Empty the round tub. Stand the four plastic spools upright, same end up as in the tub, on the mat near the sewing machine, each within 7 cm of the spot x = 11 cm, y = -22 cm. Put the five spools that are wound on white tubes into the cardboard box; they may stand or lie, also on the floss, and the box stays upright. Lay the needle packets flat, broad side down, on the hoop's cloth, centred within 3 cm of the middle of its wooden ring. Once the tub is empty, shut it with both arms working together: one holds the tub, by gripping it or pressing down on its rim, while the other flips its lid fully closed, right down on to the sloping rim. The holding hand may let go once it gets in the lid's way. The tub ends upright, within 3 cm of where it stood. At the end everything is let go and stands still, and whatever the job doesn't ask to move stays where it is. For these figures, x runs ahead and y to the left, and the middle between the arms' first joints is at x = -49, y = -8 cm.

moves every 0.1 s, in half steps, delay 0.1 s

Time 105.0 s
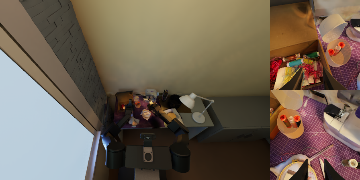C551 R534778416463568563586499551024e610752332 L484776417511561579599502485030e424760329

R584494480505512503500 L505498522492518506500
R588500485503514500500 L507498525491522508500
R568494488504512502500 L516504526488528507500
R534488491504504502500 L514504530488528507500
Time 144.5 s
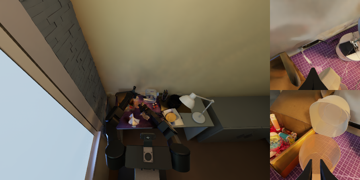C551 R505792424437531571574500567012e586764333 L495770451531570564590500457000e436735355

R499516498 L514548517
R499516498 L519552510
R500516497 L515534496498508501500
R500514497 L510520481498518501500
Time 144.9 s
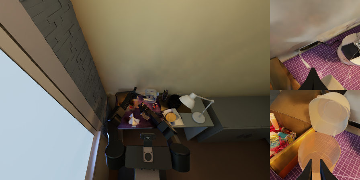C551 R504793425436530571574500567012e585764334 L497776453532569565590499456000e440735357

R502514496 L508512468498526501500
R502514496 L507506464500532503500
R503514497 L491508466500526503500
R503514497 L487508475498518504500
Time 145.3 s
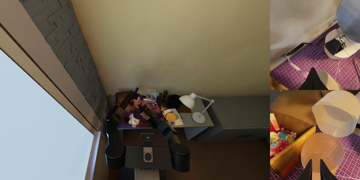C551 R504793425436530571574500567012e585764334 L503774448546568557579499438000e438734356

R503512497 L492504468498508504500
R503510497 L493502459
R503508497 L502504452
R503506497 L505512447
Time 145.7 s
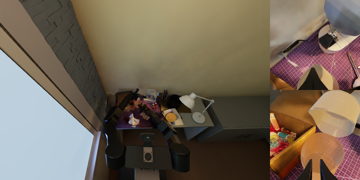C551 R504793425436530571574500567012e585764334 L504772443547569555575501434000e434734355

R503506497 L506518451497512500500
R503506497 L506522454499522498500
R503506497 L493520472498516501500e483514485
R503506497 L487522477498512501500
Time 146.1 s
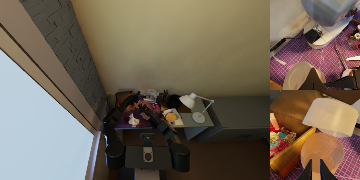C551 R504793425436530571574500567012e585764334 L507773434554569548566500425000e431737352

R502496499 L489522483
R502484499 L484520493
R513484484500500500528 L483516495
R524482473501500502528 L483514495
